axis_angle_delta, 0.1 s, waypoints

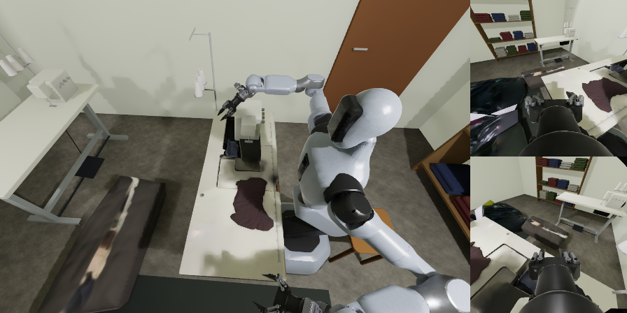R 541 -459 294, 70 31 -65, 48 -87 9, 49. L 294 448 286, 74 -30 -60, -37 -93 1, 90. Camera 378 507 1152, 4 -60 -80, -100 -7 0

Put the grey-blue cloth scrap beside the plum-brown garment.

right position: -0.3 -1.2 -2.3; rotation: -0.67 0.43 0.60 20.7; gripper: 4.0
